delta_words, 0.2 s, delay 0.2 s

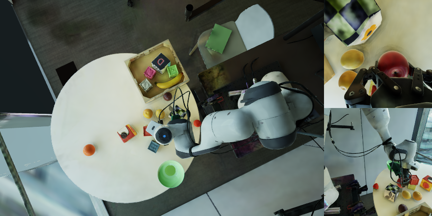R 5 1217 -67, 1 100 0, 25 0 -97, 73. Camera 1250, 0 100 6, 100 0 0

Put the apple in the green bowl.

R right 15 up 100 near 14 ccw 1 close 40
